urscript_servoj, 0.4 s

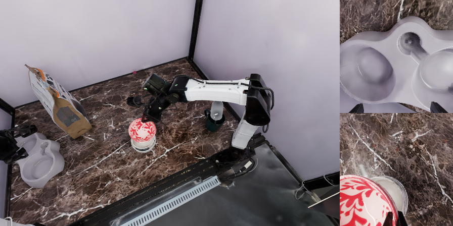R joints 47 96 77 -37 -18 -6, 273 -64 165, 16 59 -79, 84 -50 -21, 7. L joints 9 103 85 -59 1 73, 382 457 116, 21 0 -98, -88 -43 -19, 79. Camera -107 -3 779, 50 -24 -83, -42 -91 1
servoj([0.8181, 1.6780, 1.3437, -0.6501, -0.3210, -0.1117]) # right
rq_move(235) # right
servoj([0.1562, 1.8055, 1.4901, -1.0350, 0.0240, 1.2794]) # left
rq_move(40) # left

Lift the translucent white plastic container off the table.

servoj([0.8218, 1.7445, 1.3397, -0.6370, -0.3179, -0.1086]) # right
rq_move(255) # right
servoj([0.1547, 1.8878, 1.4966, -1.0253, 0.0300, 1.2862]) # left
